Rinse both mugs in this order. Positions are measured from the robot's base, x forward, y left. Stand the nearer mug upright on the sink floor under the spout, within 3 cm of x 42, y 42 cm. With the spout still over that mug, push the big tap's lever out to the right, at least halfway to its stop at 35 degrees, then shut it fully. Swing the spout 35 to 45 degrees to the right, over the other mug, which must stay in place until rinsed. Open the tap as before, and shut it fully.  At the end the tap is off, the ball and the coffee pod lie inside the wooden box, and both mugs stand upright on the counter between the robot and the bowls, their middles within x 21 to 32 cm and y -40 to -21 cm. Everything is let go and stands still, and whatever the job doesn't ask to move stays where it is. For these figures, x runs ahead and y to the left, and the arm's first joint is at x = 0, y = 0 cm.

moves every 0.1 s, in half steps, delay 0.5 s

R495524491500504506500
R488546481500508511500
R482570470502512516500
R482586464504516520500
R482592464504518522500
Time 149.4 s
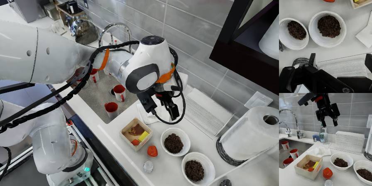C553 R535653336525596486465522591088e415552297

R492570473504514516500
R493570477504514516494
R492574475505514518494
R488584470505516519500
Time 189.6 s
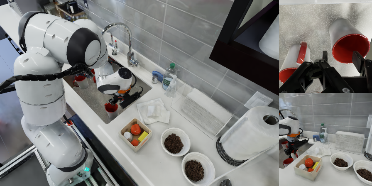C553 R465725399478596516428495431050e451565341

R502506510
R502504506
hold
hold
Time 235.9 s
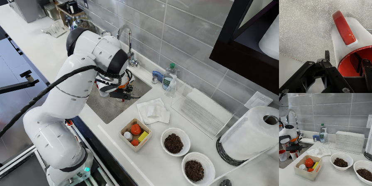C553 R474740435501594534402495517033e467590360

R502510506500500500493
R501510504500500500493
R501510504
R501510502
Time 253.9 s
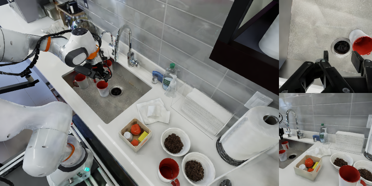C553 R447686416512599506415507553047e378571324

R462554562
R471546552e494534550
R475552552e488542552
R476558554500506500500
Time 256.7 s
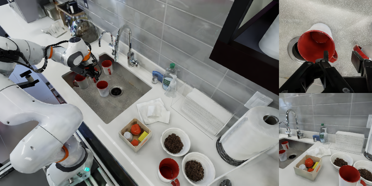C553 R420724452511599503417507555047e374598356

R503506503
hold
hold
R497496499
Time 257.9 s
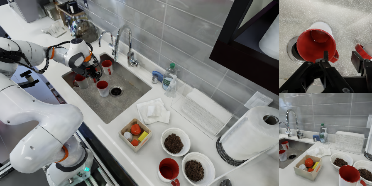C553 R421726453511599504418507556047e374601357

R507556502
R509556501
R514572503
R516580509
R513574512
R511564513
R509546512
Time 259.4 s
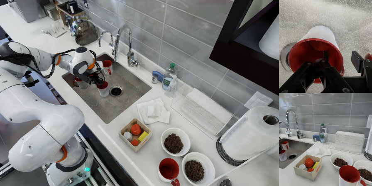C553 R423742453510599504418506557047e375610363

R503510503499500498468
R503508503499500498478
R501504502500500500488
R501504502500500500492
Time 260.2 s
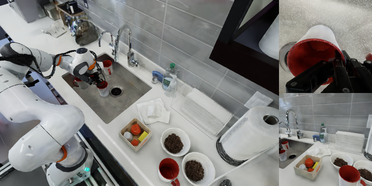C553 R423743454510599504418506557009e375611364

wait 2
R506468489
R514434475
R525394454500502500492
R535356431500506500492
R523372431
R521372404496508506492
R525378381492512507492
R521404393491510505492
R526402378492514507492
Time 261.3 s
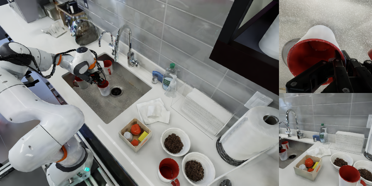C553 R427739454512599506418507557009e375609362

R530402368493518509492
R540392354493522509492
R522416375491518510492
R520418368492518512492
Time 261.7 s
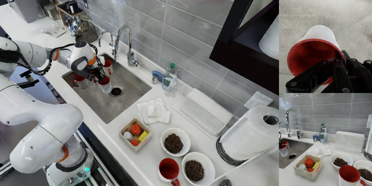C553 R432724448514599508421507561009e373598355

R522420363492520512492
R533410352492524512492
R518436375492518514492
R517440371491518514492
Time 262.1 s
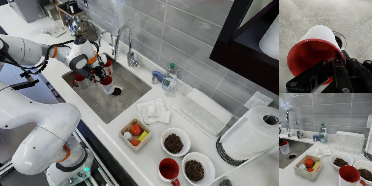C553 R440711437516598507425507566009e373588346

R523440365491520514492
R516456387489518511492
R503478413491512510492
R491502437490508508492
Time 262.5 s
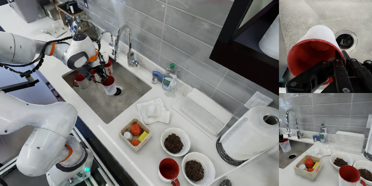C553 R447697424517598507431507572009e374579335

R489512449488506507492
R490512452488506507492
R491510454490506506492
R492508462492504507492
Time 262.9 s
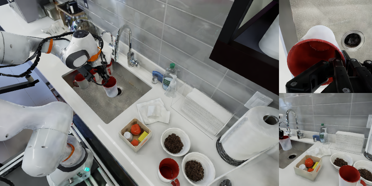C553 R452687413514599507436504576009e374573325

R492506475496502506492
R493504488
R497502497
hold
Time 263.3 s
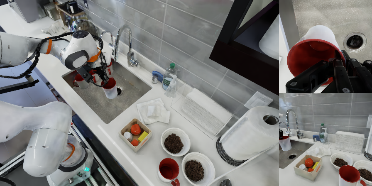C553 R452687410514599504437505577009e374573322

R500498504
R502498506
R502498506
R502498506
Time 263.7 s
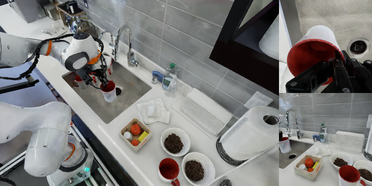C553 R451688405511599501438506578009e375571320

R502498506
R502498506
R502498506
R502498506
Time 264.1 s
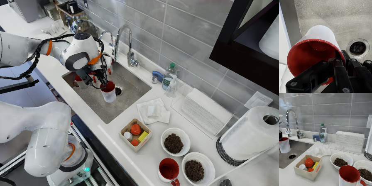C553 R450688405510599501438505578009e376570320

R503498503
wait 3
R525492482499508498492
R548482464499516498492
R546484463500516500492
R553480449498518501492
R556480440497522503492
R563476430497524503492
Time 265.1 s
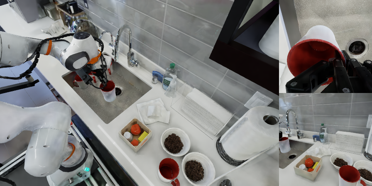C553 R451688406511599502438505578009e376571320

R547482443496520501492
R547482443496520501492
R550480440496522501492e499500496
R559474432498526501492e500500500
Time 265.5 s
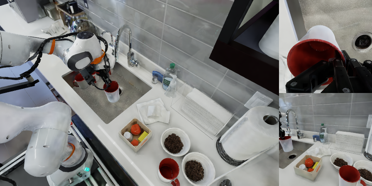C553 R459684401512599502445505583009e376571321

R543482445499520503492
R543484440500520504492
R544484436498522505492
R553482426497526503492
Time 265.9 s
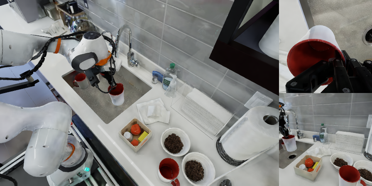C553 R467681394512599500454506588009e376571321

R539486440497520503492
R537488436499520503492
R537490430499522503492
R544488419499526503492
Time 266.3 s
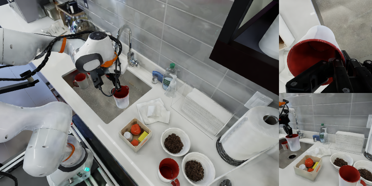C553 R475678388512599499462505592009e376571321

R530492435499520503492
R529494431499522503492
R528496427497522503492
R533496414497526503492
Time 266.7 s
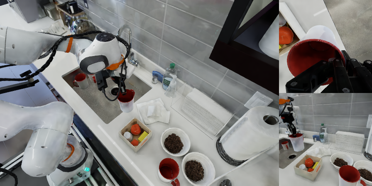C553 R483675380512599498472505596009e377571324

R523498431500520504492
R521500427500520504492
R521502421500522504492
R525502409500524504492
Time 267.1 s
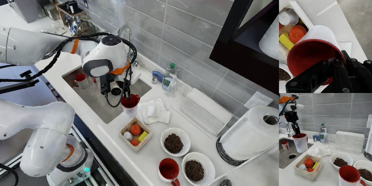C553 R490674371512599497483505598009e377571326

R515502428500518504492
R514504426500518504492
R515506423500520504492
R521506410500522504492
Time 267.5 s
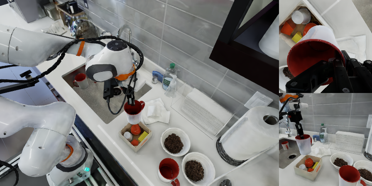C553 R495673361512599495493506600009e378571328

R513506428501518504492
R517506427501518504492
R518508424501518502492
R524508411501520502492
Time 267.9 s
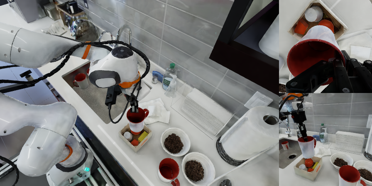C553 R500673350511599494504506600009e380571331

R518508431501516502492
R522512429503516501492
R525514426503516501492
R529516416503520501492
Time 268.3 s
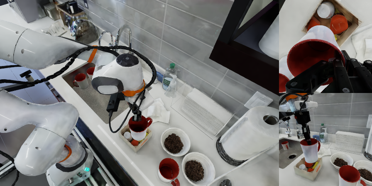C553 R504673338509599492517506598009e383571335

R522516436503514503492
R521534438503512503492
R524548441503512503492
R524556439503514503492
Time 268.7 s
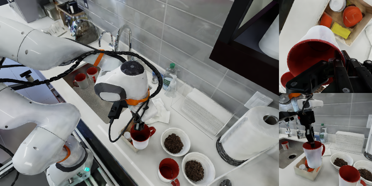C553 R507673328509599491526507596009e387570338

R517578450503510503492
R512590465503506503492
R505592481503502503492
R500572494
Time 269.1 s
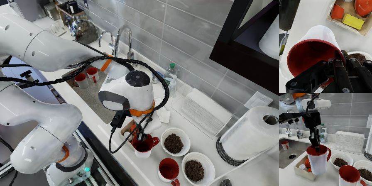C553 R511674318508599490535507593009e394568340

R498562501
R497554503
R496550501
R494548500
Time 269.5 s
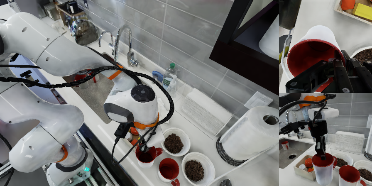C553 R514682310508599489541507591009e405562339

R492542501
R492540501
R491536499
R491536499
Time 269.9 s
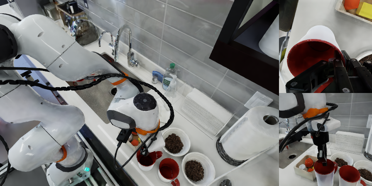C553 R515690309507599490541506591009e414559336

R490536497
R490530497
R490524497501502502538
R490518497501502502538
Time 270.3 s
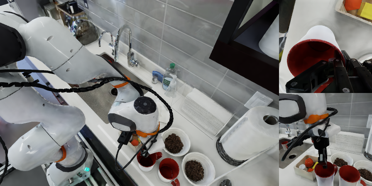C553 R515694309507599491541506591009e420557333

R491514499501502502536
R488514502501502502525
R488514502501502502516
R488514502501502502506
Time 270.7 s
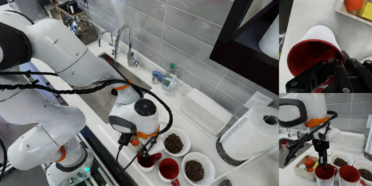C553 R515697309507599491541505591010e423556332

R489512500
R490510497
R494506496
R497502497
